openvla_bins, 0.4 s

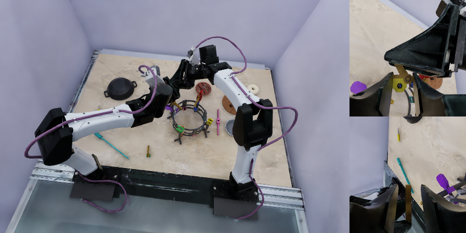R -9 -148 820, -82 0 57, 54 30 79, 35. L -7 -121 788, 22 -67 71, 82 -26 -51, 31. Camera 864, 2 -47 -88

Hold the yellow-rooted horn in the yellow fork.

128 128 129 127 129 128 11 128 128 128 128 128 128 0
